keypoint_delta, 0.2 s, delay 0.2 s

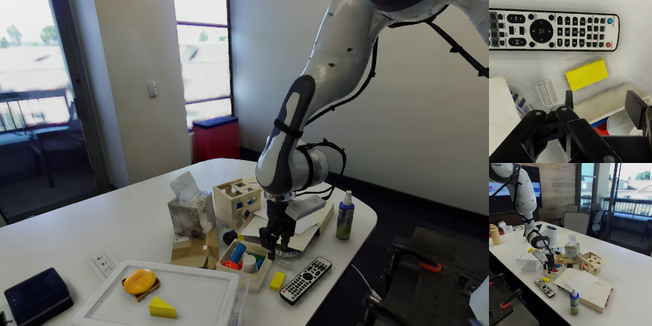R 81 529 624, -3 98 -18, -71 -14 -69, 56. Camera 629, -1 37 93, 100 3 0

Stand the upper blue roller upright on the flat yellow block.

R484490544481494433469480485
